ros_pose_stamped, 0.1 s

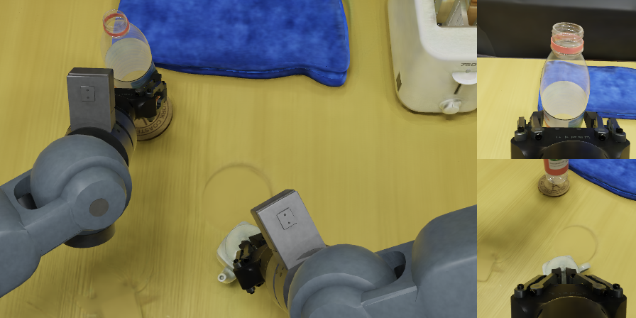R 368 43 95, 42 28 -86, 56 -83 0, 8. L 592 208 108, 78 0 -62, 1 -100 1, 60. Camera 115 42 932, 40 2 -92, 5 -100 0
right_pose: {position: {x: 0.3680, y: 0.0429, z: 0.0946}, orientation: {x: -0.923, y: -0.281, z: -0.251, w: 0.077}}
right_gripper: {position: 0.0075}
left_pose: {position: {x: 0.5916, y: 0.2082, z: 0.1081}, orientation: {x: 0.900, y: 0.008, z: 0.435, w: 0.004}}
left_gripper: {position: 0.0595}

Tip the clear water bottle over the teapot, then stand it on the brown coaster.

right_pose: {position: {x: 0.3679, y: 0.0429, z: 0.0894}, orientation: {x: -0.923, y: -0.281, z: -0.251, w: 0.077}}
right_gripper: {position: 0.0000}
left_pose: {position: {x: 0.5923, y: 0.2101, z: 0.1008}, orientation: {x: 0.901, y: 0.002, z: 0.435, w: 0.002}}
left_gripper: {position: 0.0492}
